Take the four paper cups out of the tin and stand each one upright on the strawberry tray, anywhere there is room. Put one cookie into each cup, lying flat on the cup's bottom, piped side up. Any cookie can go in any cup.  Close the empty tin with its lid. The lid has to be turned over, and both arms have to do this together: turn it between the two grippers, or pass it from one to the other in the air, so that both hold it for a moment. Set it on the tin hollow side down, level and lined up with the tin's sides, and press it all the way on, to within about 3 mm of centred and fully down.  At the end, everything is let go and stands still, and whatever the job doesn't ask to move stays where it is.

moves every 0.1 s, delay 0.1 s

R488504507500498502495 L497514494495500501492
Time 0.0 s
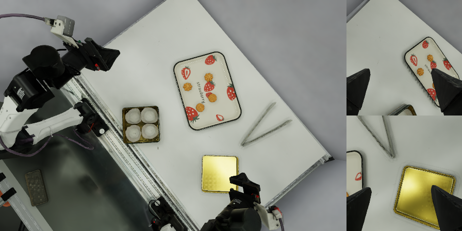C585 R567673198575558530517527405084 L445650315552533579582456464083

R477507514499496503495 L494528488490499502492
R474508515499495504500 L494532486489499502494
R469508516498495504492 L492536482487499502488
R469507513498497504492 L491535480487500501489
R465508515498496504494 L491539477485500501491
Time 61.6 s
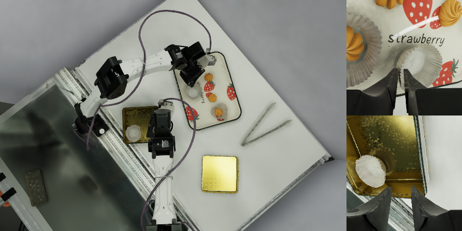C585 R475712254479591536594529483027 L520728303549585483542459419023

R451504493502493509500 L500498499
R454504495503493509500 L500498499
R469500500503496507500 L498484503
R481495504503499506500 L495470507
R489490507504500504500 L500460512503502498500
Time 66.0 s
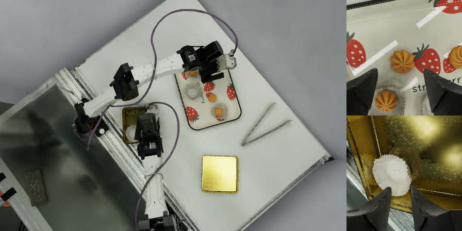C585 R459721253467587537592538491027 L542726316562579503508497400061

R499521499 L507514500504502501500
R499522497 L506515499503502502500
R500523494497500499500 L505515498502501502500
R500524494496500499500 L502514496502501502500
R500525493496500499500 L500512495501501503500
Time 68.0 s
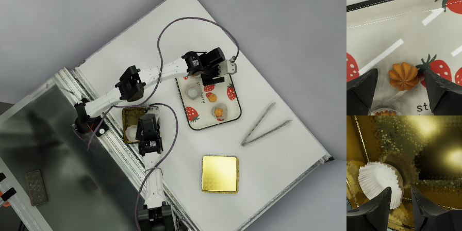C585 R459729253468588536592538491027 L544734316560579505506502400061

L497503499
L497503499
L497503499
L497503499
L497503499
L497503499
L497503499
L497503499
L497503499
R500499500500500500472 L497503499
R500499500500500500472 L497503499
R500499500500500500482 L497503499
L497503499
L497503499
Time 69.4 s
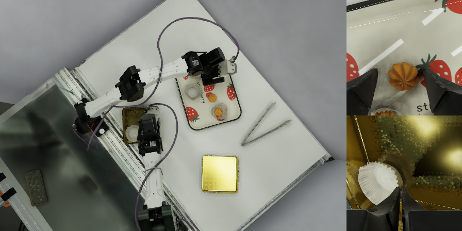C585 R459729253468588536592538491002 L544734316560579505506502400061

L497503499
R501484500 L497503499
R501469501 L497503499
R501467502 L497503499
R502456504 L496502499
R503454501 L495502499
R504452499 L493502499
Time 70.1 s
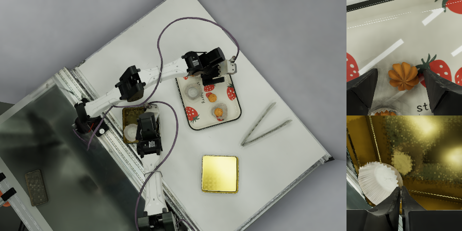C585 R459720254468587537592538491002 L544734316561579505506502400061

R504463498 L493501498
R517471499498503500498 L494502498499500502463
R531478501498505500498 L494502499499500502463
R537481503498506500498 L493502499499500503473
R545485508499508500498 L494502500499500502483
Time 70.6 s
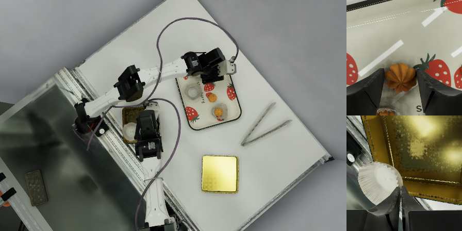C585 R462708255469588537592537488002 L544734316561579505506501400042

R545490509500507500498 L494502500499500502483
R545496509500507501498 L494502500499500502483
R532498507500504501498 L494502499
R533500508501504501498 L494502500
R534503509500504501498 L494502500
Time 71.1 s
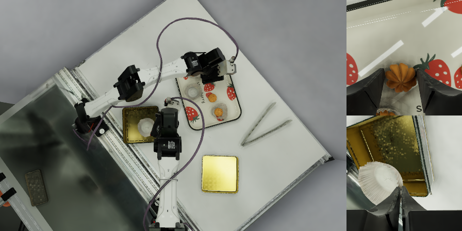C585 R479705258475588540590537476002 L544734316562579505506502400042

R541505512500506502498 L494502500
R534505510500505502498 L494502500
R536508510499505501498 L494492500499500501490
R535508510499505501498 L494481500500500500490
R540508513499505501498 L495471500500500498490
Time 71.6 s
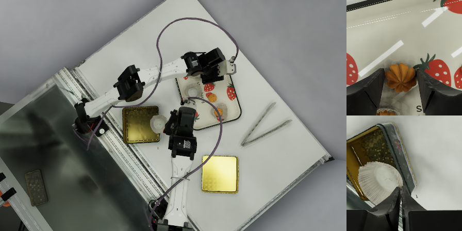C585 R493705261479588544587537468002 L544734316562579505506501400042

R533508510499504502498 L495472500
R536509509499505502498 L496458500500500496490
R536509508499505502498 L498443500500499492490
R541508511499506502498 L500429500501499489490
R532508509499504502498 L504430502502499487490
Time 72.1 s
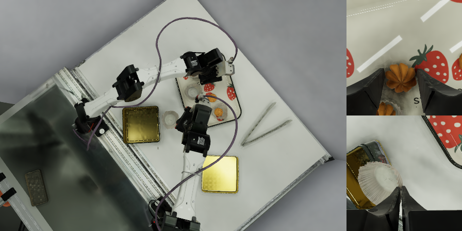C585 R506706264483588545584537460002 L540734315558581503505500400042

R535509508499505502498 L501431495502499490490
R535509507499505502498 L493440486502499494490
R542508510499506502498 L484449477501499499490
R534508508499505502498 L489455480
R537510507499506502498 L489456479503499499490
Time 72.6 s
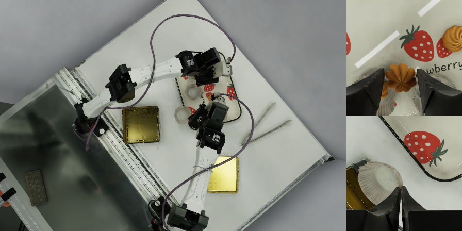C585 R523707269488587548579537451002 L533726308553585501504498400042

R536511506498506502498 L487459479503498500490
R542510510499507502498 L478463476503497503490
R532510507499505502498 L486462483503497500490
R529521503498505502498 L489461486504497498490
R522529500498503503498 L494462490504497496490
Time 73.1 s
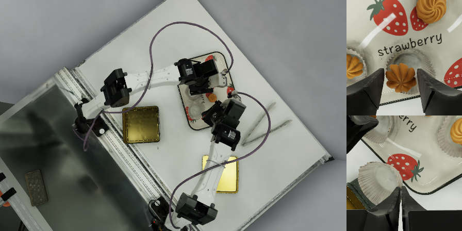C585 R535708271492587549575537446002 L525725299544590499503498400042

R519530503498503502498 L493465493504497496490
R515532504 L499464496504497494490
R512530504 L506463500504497492490
R510527504 L509463503504497491490
R508525502 L510464505504497491490
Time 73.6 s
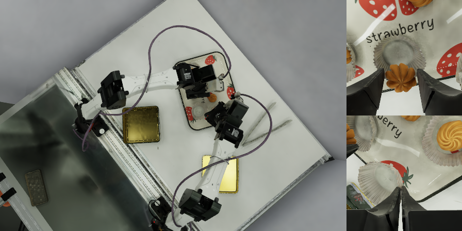C585 R539716271492588547573537443002 L520725295539592500503498400042

R507524501 L511464505503497490490
R507524501 L511463504503498490490
R507525500 L512465504503498490490
R506525500 L511471504503499491490
R506525499 L510482503502499494490
